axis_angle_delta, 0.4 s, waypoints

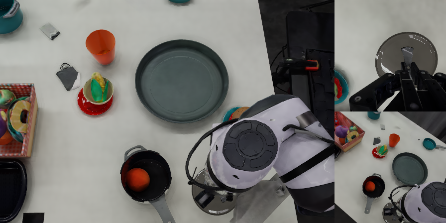R 413 260 66, -1 2 -100, 69 72 0, 12. Camera 516 377 831, 3 -36 -93, -100 -7 0

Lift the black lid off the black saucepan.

position: 0.9 0.5 -2.6; rotation: -0.54 -0.47 -0.70 1.8; gripper: 0.0
